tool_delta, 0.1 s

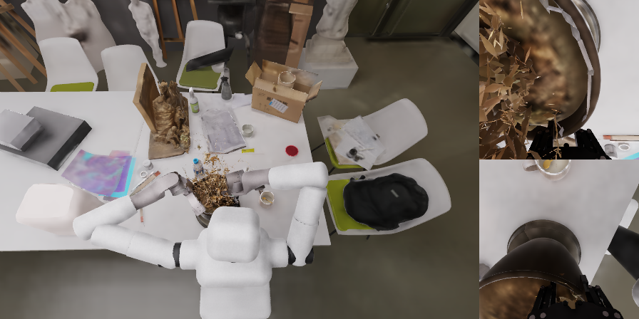R -14 1114 379, -4 100 -2, 28 -1 -96, 37. L -213 1114 444, 12 96 25, -84 23 -50, 29. Camera 1343, 1 87 49, 100 -1 0

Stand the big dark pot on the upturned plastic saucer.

R508486503504501491530 L505503503499502505537
